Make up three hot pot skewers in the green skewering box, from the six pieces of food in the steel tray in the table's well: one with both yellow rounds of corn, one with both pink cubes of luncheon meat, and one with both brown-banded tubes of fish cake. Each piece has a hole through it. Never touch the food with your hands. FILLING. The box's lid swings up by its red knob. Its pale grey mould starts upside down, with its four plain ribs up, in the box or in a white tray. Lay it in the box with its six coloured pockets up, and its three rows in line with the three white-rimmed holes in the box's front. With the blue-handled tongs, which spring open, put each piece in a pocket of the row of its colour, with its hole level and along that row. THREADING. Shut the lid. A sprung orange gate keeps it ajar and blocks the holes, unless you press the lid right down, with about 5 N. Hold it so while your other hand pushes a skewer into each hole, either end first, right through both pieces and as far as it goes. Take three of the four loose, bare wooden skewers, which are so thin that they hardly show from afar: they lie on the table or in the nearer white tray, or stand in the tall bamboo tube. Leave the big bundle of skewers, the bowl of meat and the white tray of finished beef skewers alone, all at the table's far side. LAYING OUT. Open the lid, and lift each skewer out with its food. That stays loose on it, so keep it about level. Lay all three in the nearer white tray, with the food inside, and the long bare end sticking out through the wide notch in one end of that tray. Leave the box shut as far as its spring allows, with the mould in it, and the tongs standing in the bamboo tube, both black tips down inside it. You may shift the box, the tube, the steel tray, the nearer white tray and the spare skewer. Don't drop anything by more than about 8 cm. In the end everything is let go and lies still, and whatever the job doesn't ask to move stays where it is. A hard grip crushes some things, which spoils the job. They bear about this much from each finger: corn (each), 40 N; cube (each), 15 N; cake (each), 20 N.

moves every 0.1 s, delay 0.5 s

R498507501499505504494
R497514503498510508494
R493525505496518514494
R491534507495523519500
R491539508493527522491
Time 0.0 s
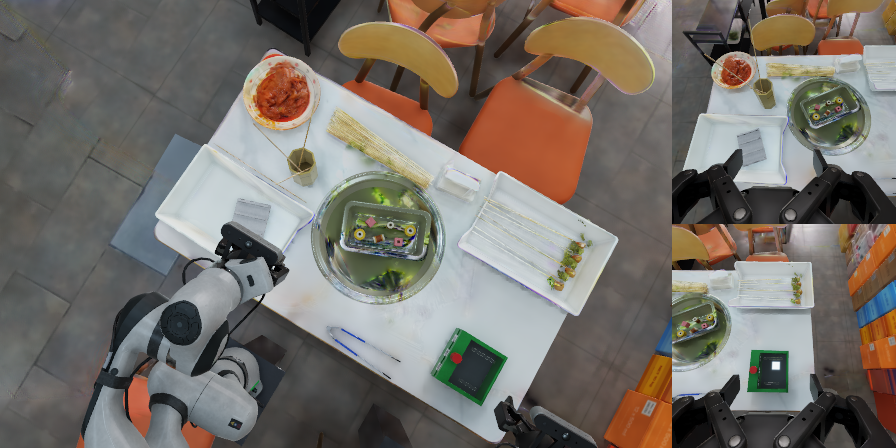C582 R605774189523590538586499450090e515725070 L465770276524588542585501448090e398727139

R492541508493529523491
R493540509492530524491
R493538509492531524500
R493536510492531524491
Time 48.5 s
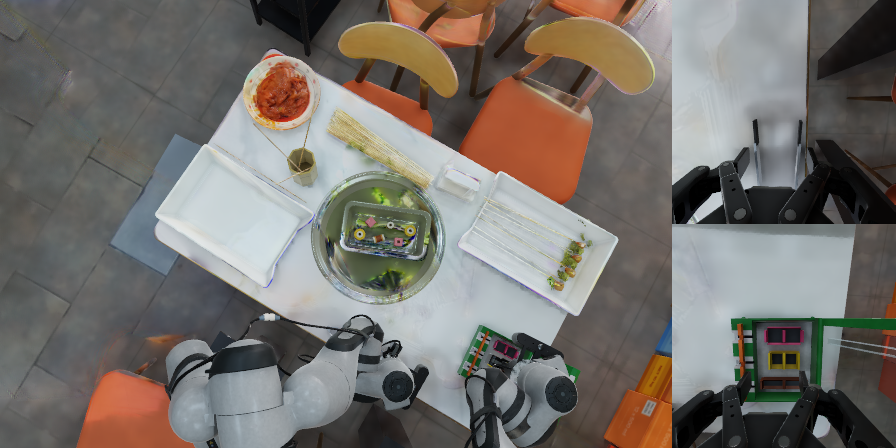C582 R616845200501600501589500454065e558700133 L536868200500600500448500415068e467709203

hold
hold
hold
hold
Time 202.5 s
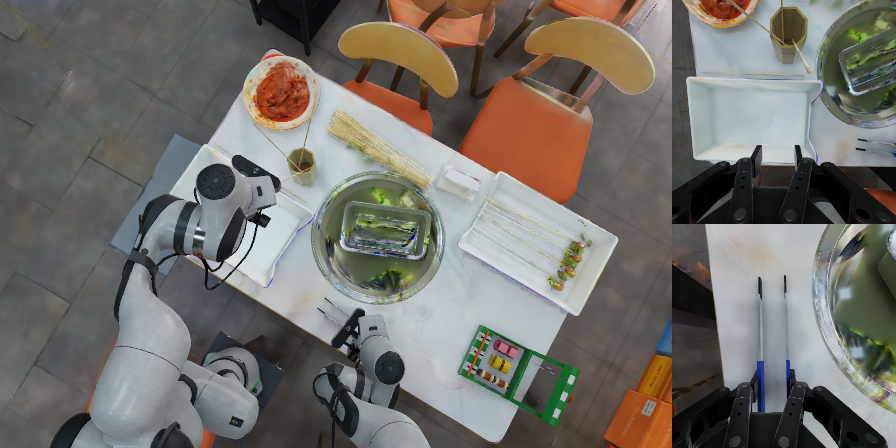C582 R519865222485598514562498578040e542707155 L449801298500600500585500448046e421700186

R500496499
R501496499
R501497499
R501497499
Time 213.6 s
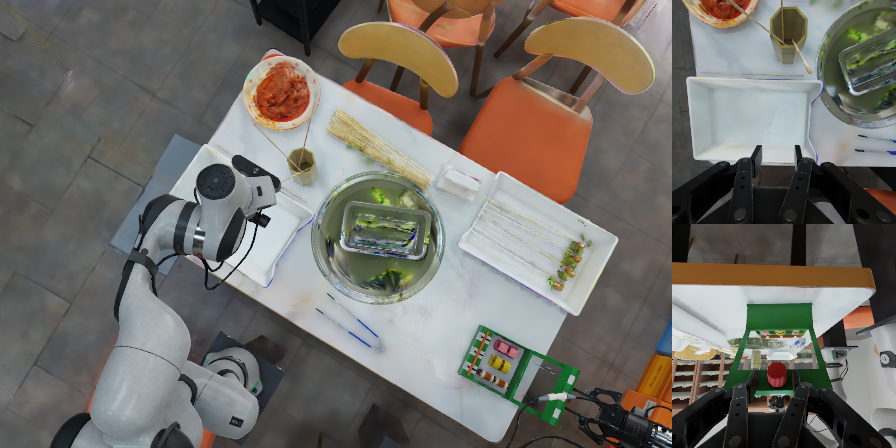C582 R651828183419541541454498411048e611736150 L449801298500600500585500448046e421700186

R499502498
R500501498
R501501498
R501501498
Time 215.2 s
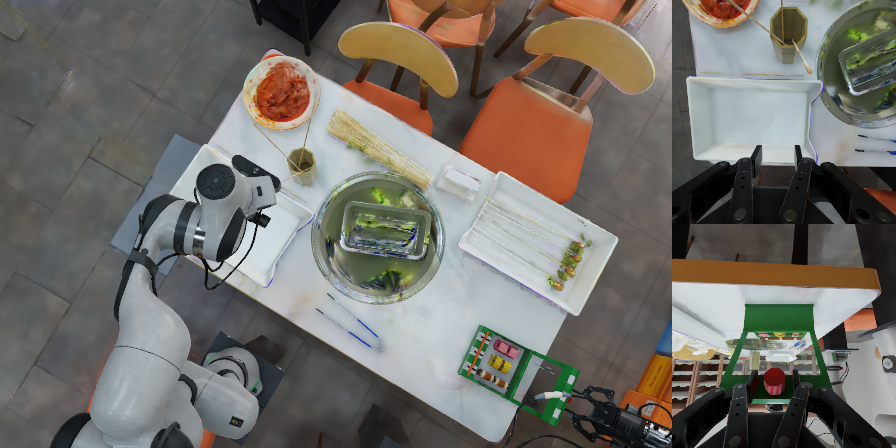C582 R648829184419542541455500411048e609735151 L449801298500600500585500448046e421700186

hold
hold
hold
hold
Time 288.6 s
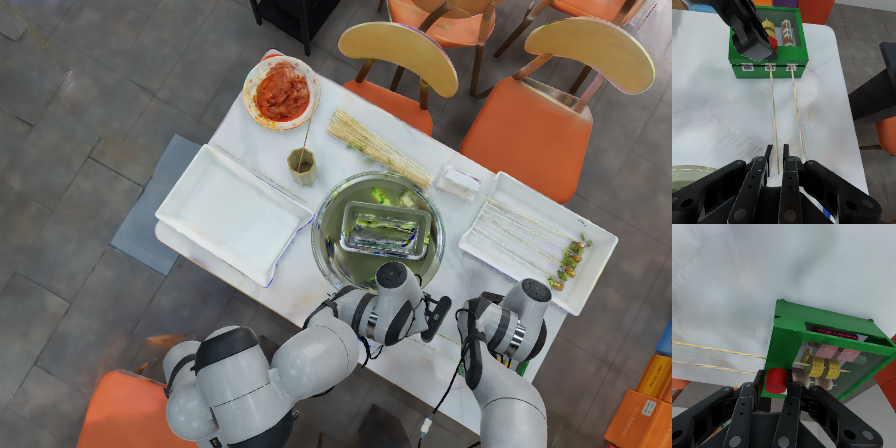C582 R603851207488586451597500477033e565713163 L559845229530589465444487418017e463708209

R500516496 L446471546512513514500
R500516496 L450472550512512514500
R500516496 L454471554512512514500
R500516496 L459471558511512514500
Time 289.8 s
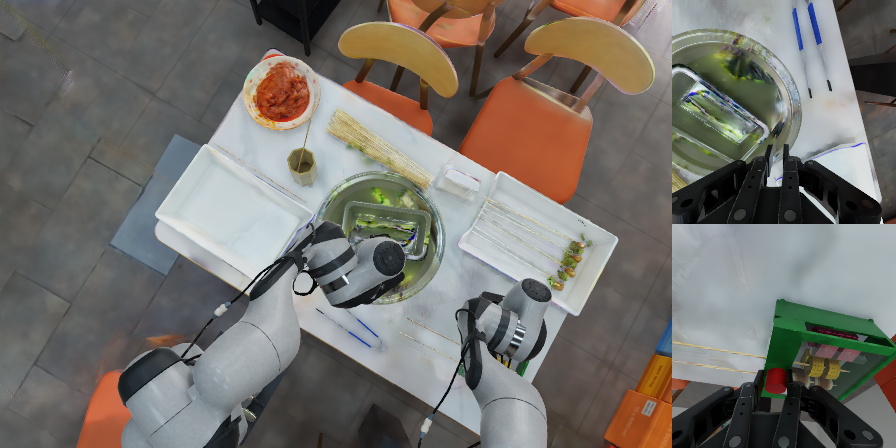C582 R603851207488586451597500477033e565713163 L508822276478597509417486447017e441700203

R500516496 L485483578509511514500
R500515496 L488484580508511513500
R500515496 L489484581508511512500
R500515496 L492485580508510511500
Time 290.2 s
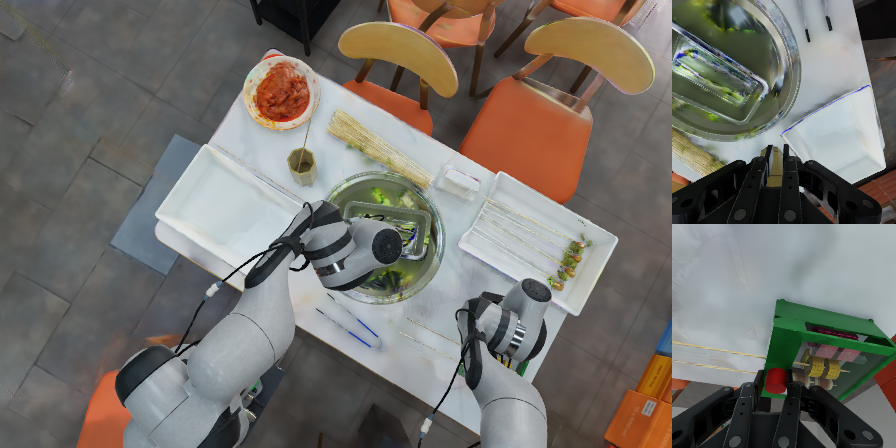C582 R603851207488586451597500477033e565713163 L501815294470593522412482455017e441701205

R500515496 L494486578508510510500
R500515496 L496490570507508509500
R500515496 L496494563505507507500
R500515496 L496499553503504505500
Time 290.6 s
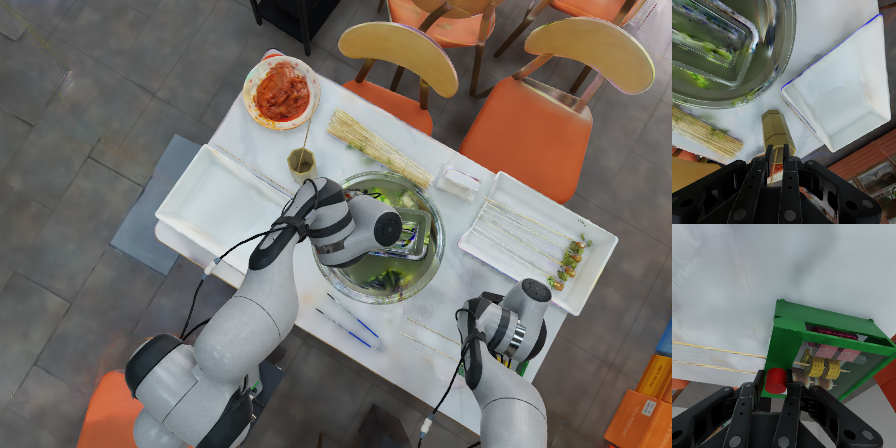C582 R603851207488586451597500477033e565713163 L494810315462585536410475464017e445702210

R500515496 L496502546502503504500
R500515496 L496503539502502503500
R500515496 L497503534501501502500
R500514496 L499502525
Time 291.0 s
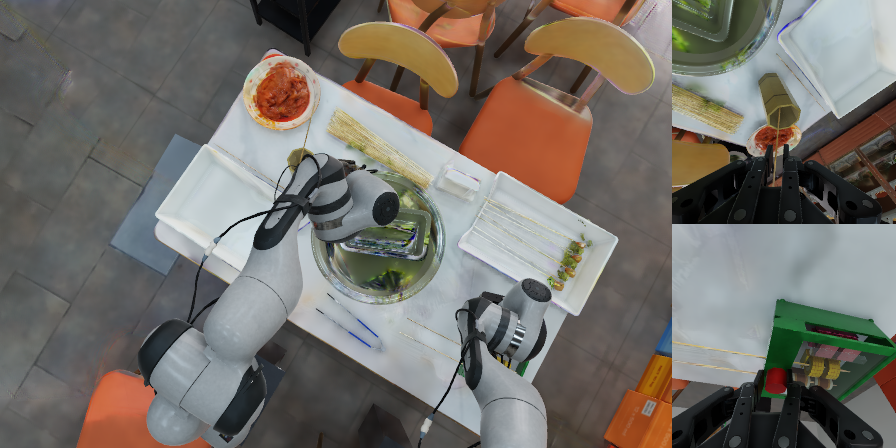C582 R603851207488586451597500477033e565713163 L491806335459578547409470470017e449705217

R500514496 L501500518
R500514496 L503500513
R500514496 L503499511
R500514496 L503499510
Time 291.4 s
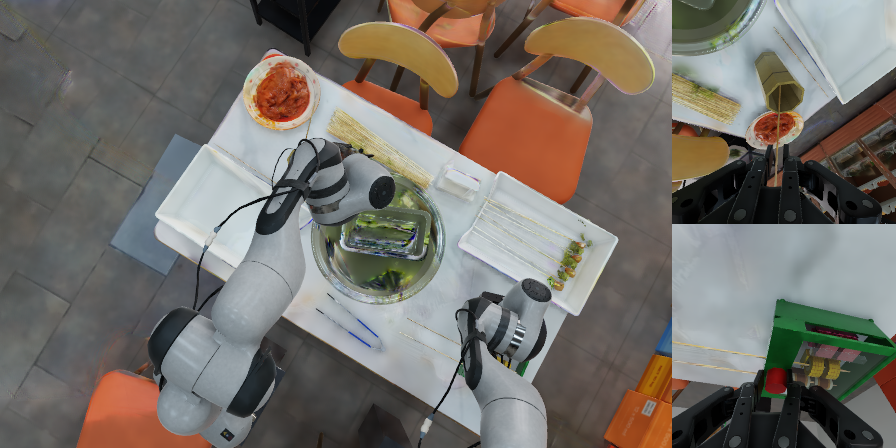C582 R603851207488586451597500477033e565713163 L488806345458576550409468472017e452708222

R500514496 L503499510
R500514496 L503500509
R500514496 L502501506
R500513496 L502502503
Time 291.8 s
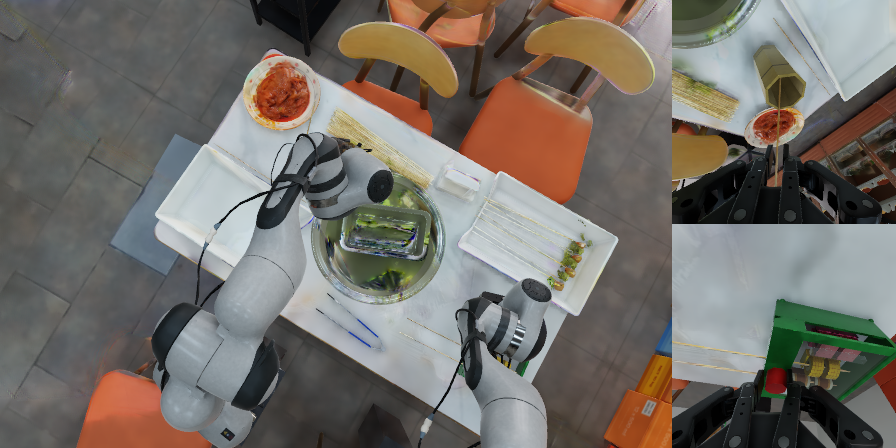C582 R603851207488586451597500477033e565713163 L487807348458576550410468472017e453709224

R500513496
R500513496 L501500498
R500513496 L501499497
R500513496 L500499496
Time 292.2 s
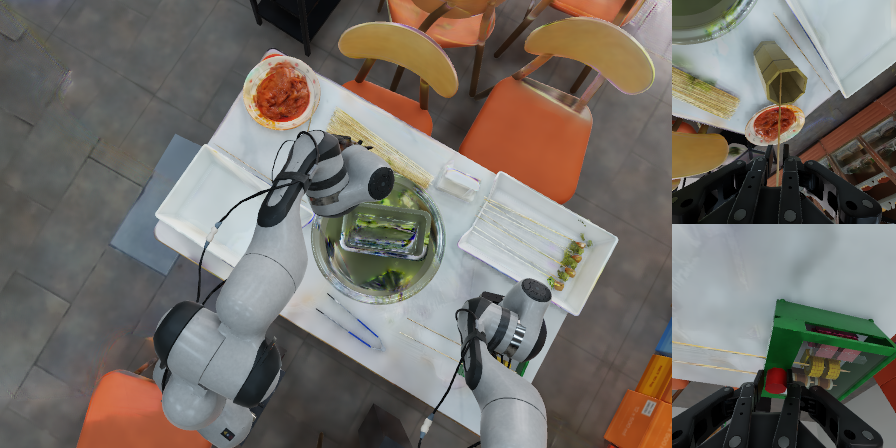C582 R603851207488586451597500477033e565713163 L488806350457575550410467473017e454710225

R500513496 L499499497
R500513496 L498499497
R500512496 L498499497
R500512496 L498499497
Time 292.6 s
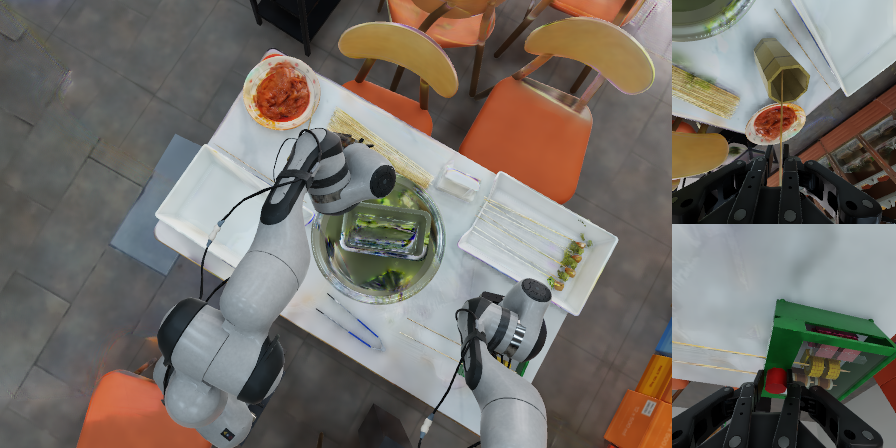C582 R603851207488586451597500477033e565713163 L488807351457575551410467473017e455710226

R500512496 L499499497
R500512496 L499499497
R500512496 L499499497
R500512496 L499499497
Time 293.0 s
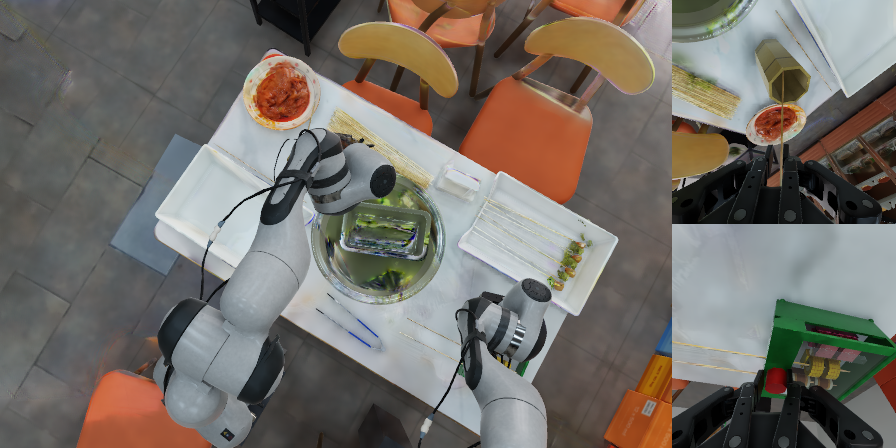C582 R603851207488586451597500477033e565713163 L488807351457575550410467473017e455710226

R500512496 L499499497
R500512496 L499499497
R500511496 L499500497
R500511496 L499501497
R500511496 L499501498
R500511496
R500511496
R500511496
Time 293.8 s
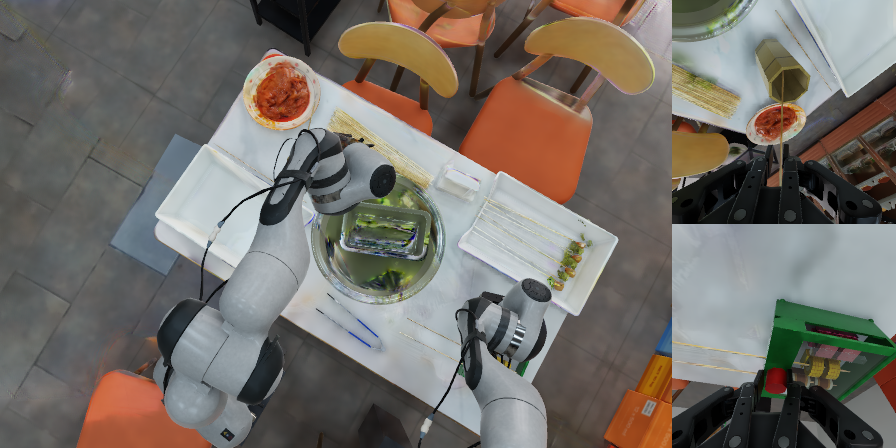C582 R603851207488586451597500477033e565713163 L488806351457575550410467472017e455710226

R500511496
R500510496 L497502506
R500510496 L494504511
R500510496 L494504512
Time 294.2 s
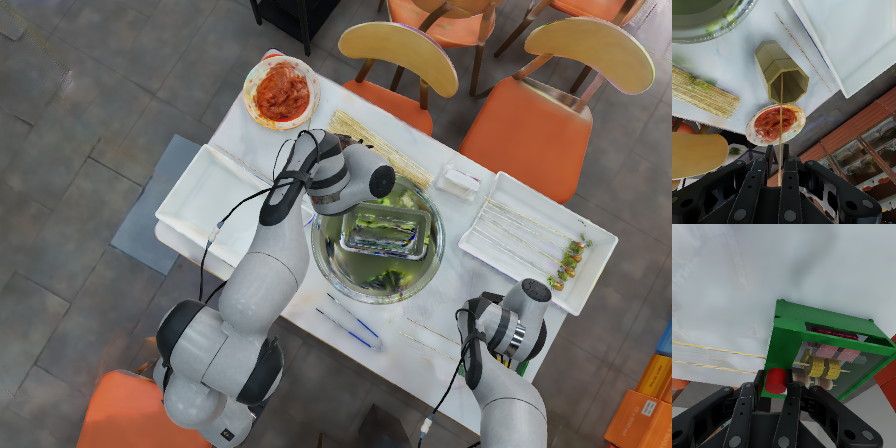C582 R603851207488586451597500477033e565713163 L488807351457575550410467473017e454710225

R500510496 L493506516
R500510496 L494507518
R500510496 L496508520
R500510496 L498509521
R500510496 L500509522
R500509496 L501509523
R500509496 L502508524
R500509496 L502508524
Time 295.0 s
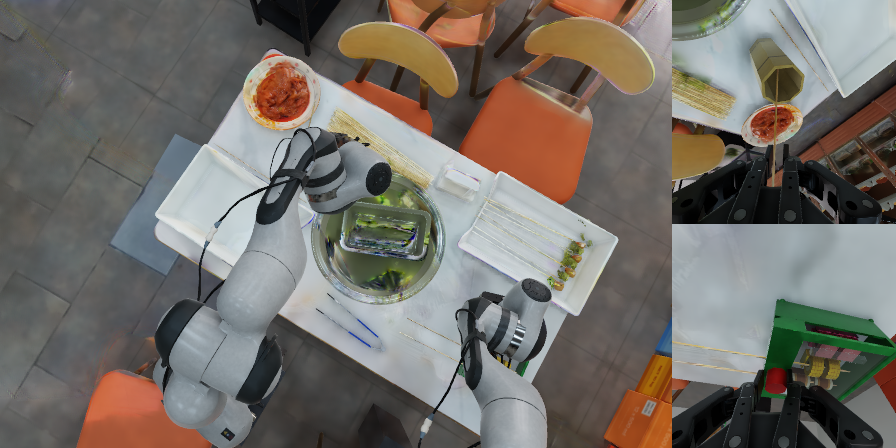C582 R603851207488586451597500477033e565713163 L485807352456575549410466472017e454710226

R500509496 L503507521
R500509496 L504506519
R500509496 L504506517
R500509496 L505505516
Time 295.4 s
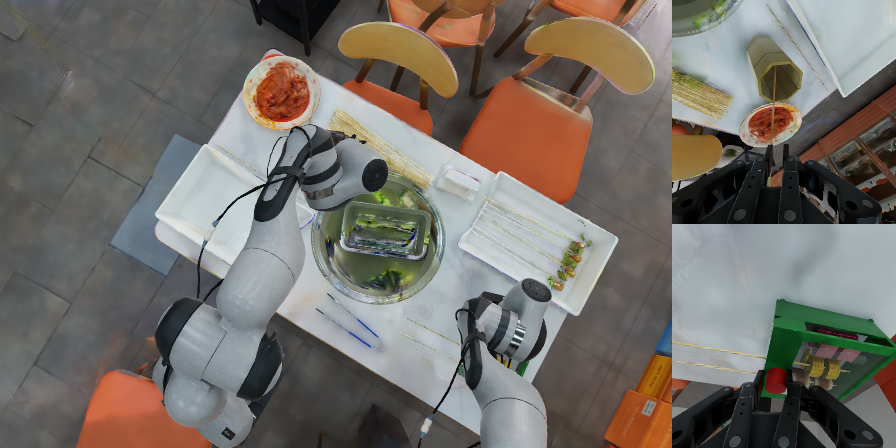C582 R603851207488586451597500477033e565713163 L484808353456576549410466472017e454711227

R500509496 L504505516
R500509496 L504505516
R500509496 L503505514
R500509496 L502505510
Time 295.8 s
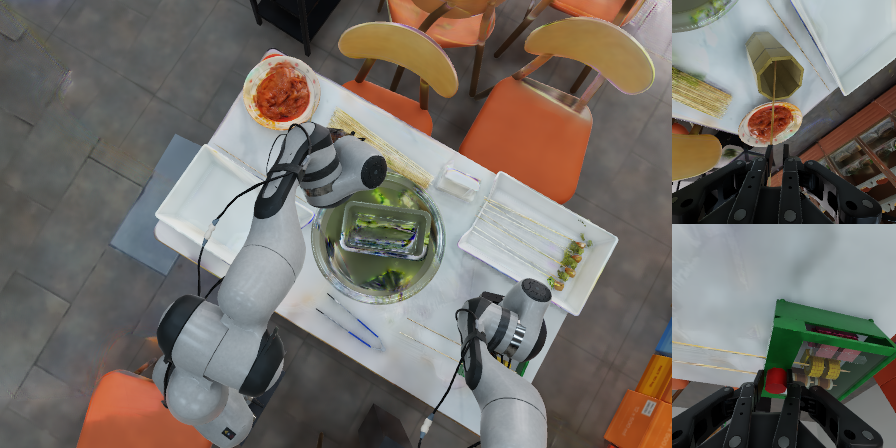C582 R603851207488586451597500477033e565713163 L483808355456575549410466472017e455711228

R500509496 L502503505
R500509496 L501500501
R500509496 L501498499
R500508496 L500497498
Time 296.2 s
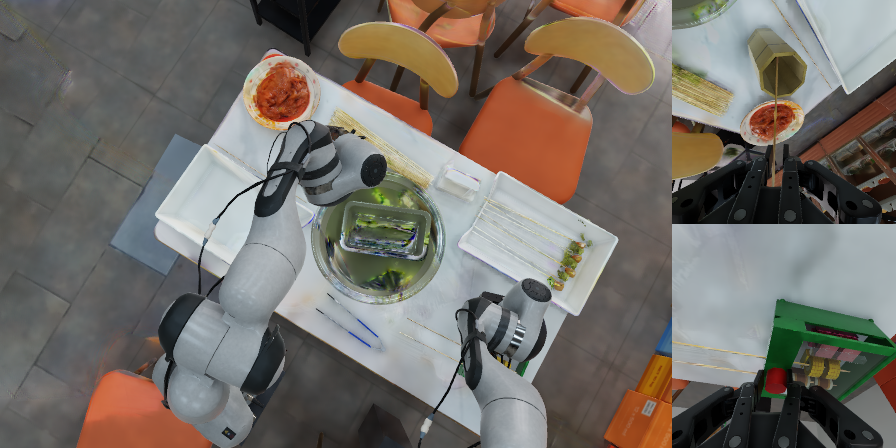C582 R603851207488586451597500477033e565713163 L484808357457575550410467472017e455712229

R500508496 L499498497
R500508496 L499498497
R500508496 L499499496
R500508496 L499499496
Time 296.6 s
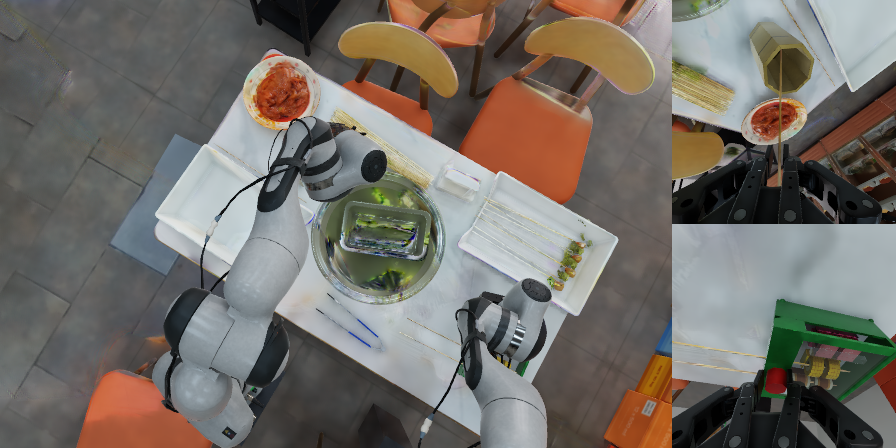C582 R603851207488586451597500477033e565713163 L484810360457575550410467472017e456714231

R500508496 L499499496
R500508496 L499499496
R500508496 L499499496
R500508496 L499499496
R500508496 L499499496
R500508496 L499500497
R500508496 L499500497
R500508496
R500508496
R500508496
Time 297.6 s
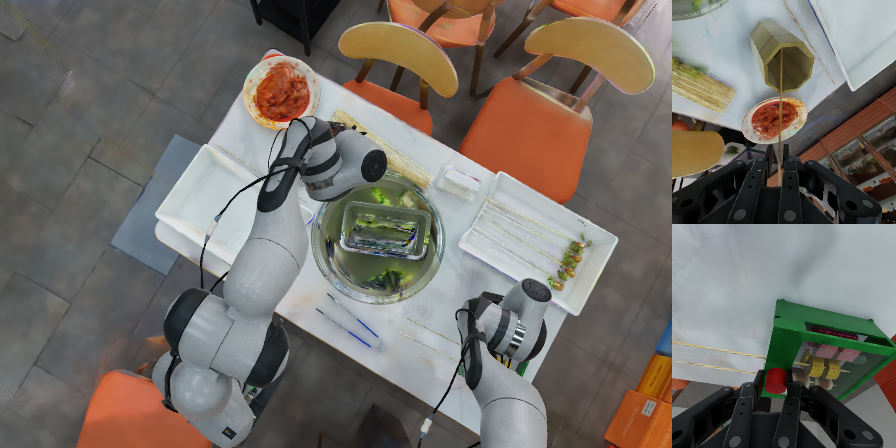C582 R603851207488586451597500477033e565713163 L484809360457575550410467472017e456714231

R500508496
R500508496 L500500501500500501484
R500508496 L500500501500500501484
R500508496 L500500501501500501485
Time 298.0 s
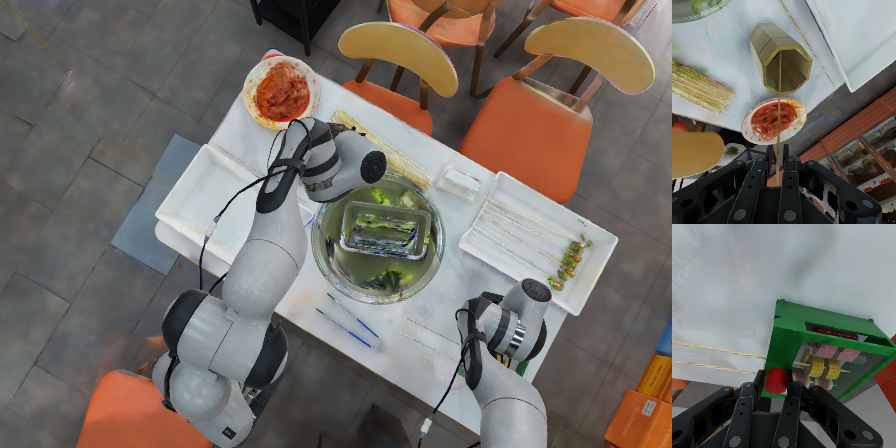C582 R603851207488586451597500477033e565713163 L484809359457575550410467473017e456713230

R500508496
R500508496
R500508496
R500508496
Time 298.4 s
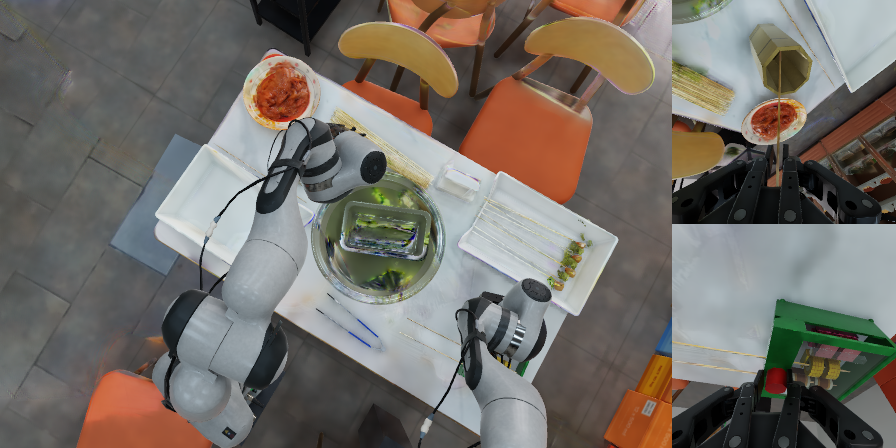C582 R603851207488586451597500477033e565713163 L484809359458575550410467473009e456713230

R500508496
R500508496
R500508496
R500508496 L500492504
R500508496 L501485505
R500508496 L504471509
R500508496 L507459512
R500508496 L509451515
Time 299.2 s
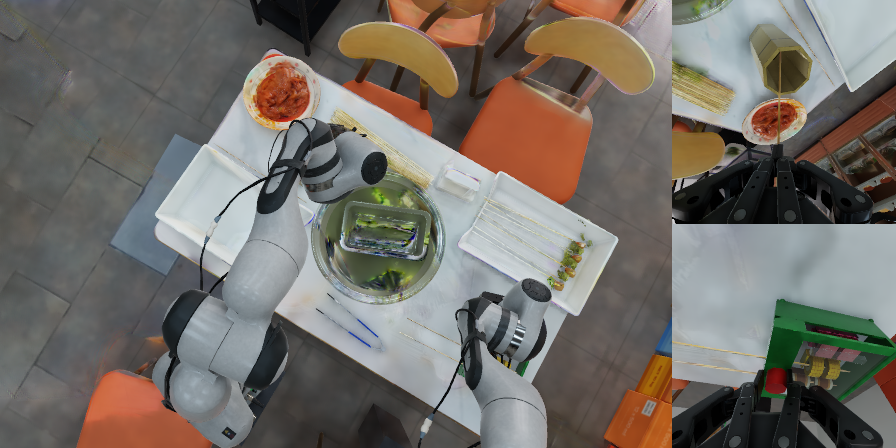C582 R603851207488586451597500477033e565713163 L484809359457575550410467473002e456713230

R500508496 L511448515
R500508496 L513450514498501498498
R500508496 L514452513497501498498
R500508496 L514454513497501498498
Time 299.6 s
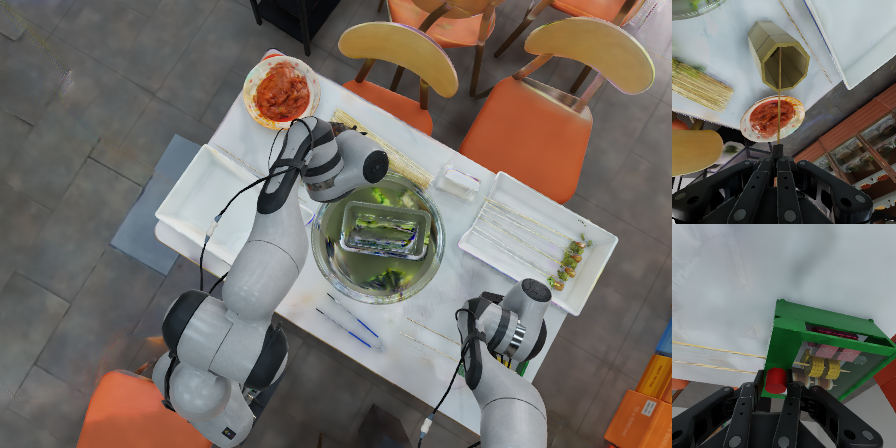C582 R603851207488586451597500477033e565713163 L484805360456574551410466471002e456713230

R500508496 L514455514497501498498
R500508496 L515456515497501497498
R500509496 L515457516497501497498
R500509496 L514465517497501497498
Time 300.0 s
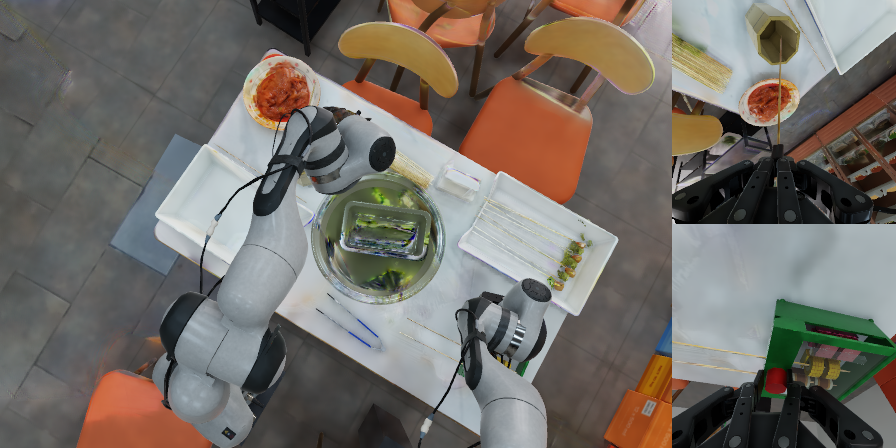C582 R603851207488586451597500477033e565713163 L485791364455573552411465471002e455712229

R500509496 L514472517497502498498
R500509496 L512487515497502498498
R500509496 L511498512497502498498
R500509496 L509505510497501498498
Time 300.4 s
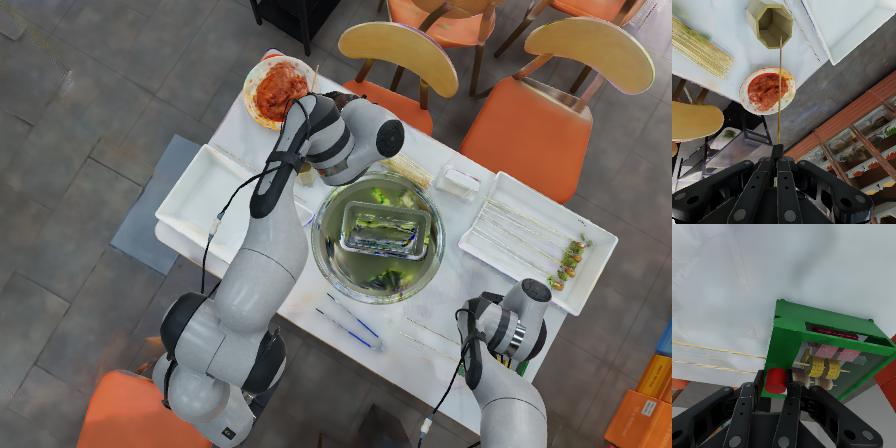C582 R603851207488586451597500477033e565713163 L487775366455573552411465471002e456712229

R500509496 L508506508497501497498
R500509496 L508505507497501497498
R500509496 L508504507497502497498
R500509496 L506503506498502498498
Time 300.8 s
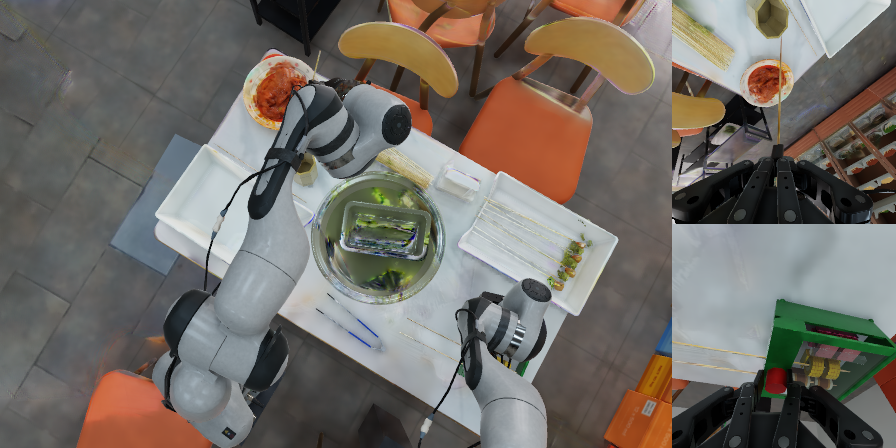C582 R603851207488586451597500477033e565713163 L489765368455573552411465471003e457713230

R500509496 L504502505
R500510496 L503501503
R500510496 L502500501
R500510496
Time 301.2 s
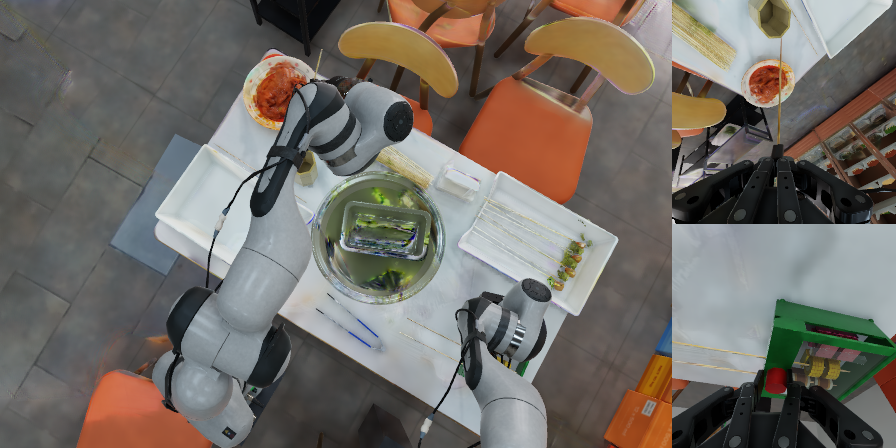C582 R603851207488586451597500477033e565713163 L490766369456574551410466471003e457715232

R500510496
R500510496
R500510496 L499500498
R500510496 L499500498
